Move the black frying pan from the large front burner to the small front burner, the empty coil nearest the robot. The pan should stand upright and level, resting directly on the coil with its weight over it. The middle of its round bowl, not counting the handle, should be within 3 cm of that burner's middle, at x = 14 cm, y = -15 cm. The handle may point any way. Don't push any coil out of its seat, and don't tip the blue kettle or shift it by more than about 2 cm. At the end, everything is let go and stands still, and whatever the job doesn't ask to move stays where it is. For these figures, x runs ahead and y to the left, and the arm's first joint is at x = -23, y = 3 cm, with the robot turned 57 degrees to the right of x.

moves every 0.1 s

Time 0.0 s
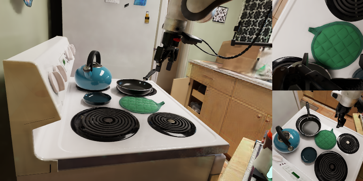C519 R536541445492600504435498424088e642447386

R494503503502495499500
R487506507504489498500
R479511512507483497500
R472514515508478495500
R468517516509476495500
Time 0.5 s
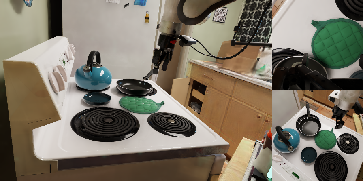C519 R531544448494599509448505414088e638448388

R466518517509475495500
R467519518509475495500
R468519519509475494500
R470519519509474494500
R471520518509474494500
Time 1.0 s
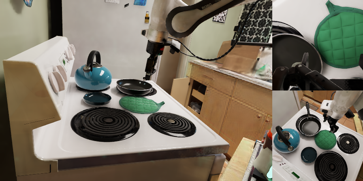C519 R521551454496598519478518404088e628450395

R478514513506482496500
R481515512506483497500
R484513511506484497500
R485513511506484497500
R489509507504488498500
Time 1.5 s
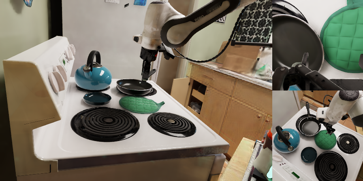C519 R516558458496597526499526403088e622452400

R491509506504490498500
R493508506504491498500
R493507506504491498500
R494508505503491498500
R494508505503491498500
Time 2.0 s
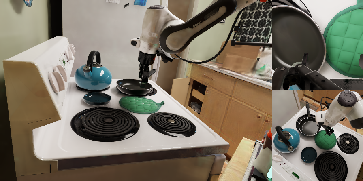C519 R514561460495596529510529405088e620453401

R495508505503492499500
R495507505503493499500
R497505504502495499500
R499503503502496499500
R499500502501497500500
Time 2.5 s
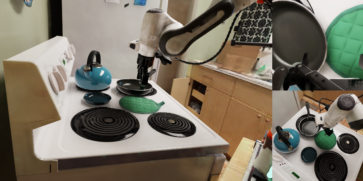C519 R513564461495595530516531406087e619454402

R499499502
R499499502
hold
hold
R501500502
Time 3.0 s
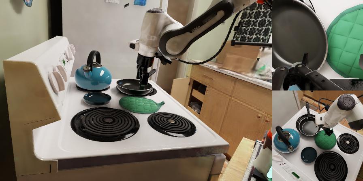C519 R513563461494595531517531407087e618454402

hold
hold
hold
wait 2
R500509503
R500515507
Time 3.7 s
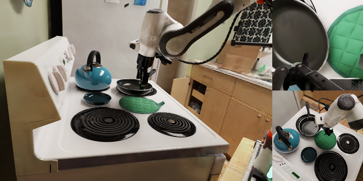C519 R513564462494595531518532407087e618454403

R499520509
R499521509
R498515507
R498512505
R498509504
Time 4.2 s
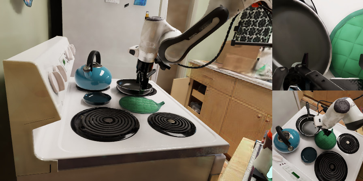C519 R513570464494595531519531407087e616455405

R497508504
R497508504
R497508504
R497508504
R497507503
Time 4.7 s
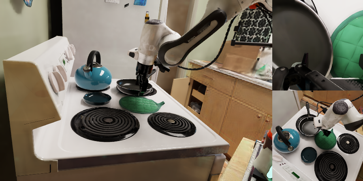C519 R513573465494595531519531407087e614456406

R497505503500503501460
R497503502500503501460
R497501502500503500460
R497500502500502500460
R497500502500502500460
